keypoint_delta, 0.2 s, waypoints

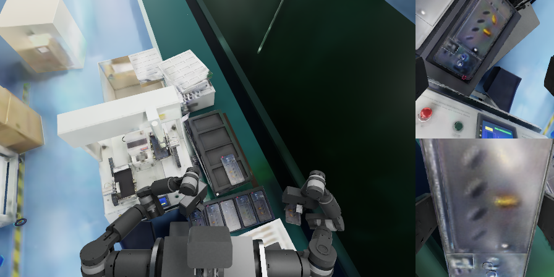R 461 1118 168, -2 96 -29, -97 5 24, 75. L -53 1100 151, 0 93 -38, -60 -30 -74, 86. Camera 1284, 1 89 46, 100 -1 0

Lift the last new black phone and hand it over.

R454513511454506516531495486 L500500500
